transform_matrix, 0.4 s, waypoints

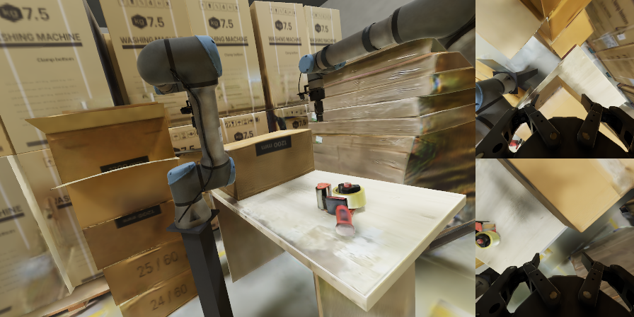R 558 -47 292, -1 0 -100, 100 9 -1, 88. L 362 578 343, 0 0 -100, 100 9 0, 88. Camera -558 -22 370, 90 40 -19, 37 -91 -19
right matrix: -0.088 0.996 -0.006 0.558 0.996 0.088 -0.002 -0.047 -0.001 -0.006 -1.000 0.292; gripper: 0.088
left matrix: -0.090 0.996 0.004 0.362 0.996 0.090 -0.003 0.578 -0.003 0.004 -1.000 0.343; gripper: 0.088

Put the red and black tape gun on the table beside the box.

right matrix: -0.089 0.996 -0.005 0.553 0.996 0.089 0.000 -0.050 0.000 -0.005 -1.000 0.296
left matrix: -0.092 0.996 0.005 0.362 0.996 0.092 -0.003 0.578 -0.004 0.005 -1.000 0.349
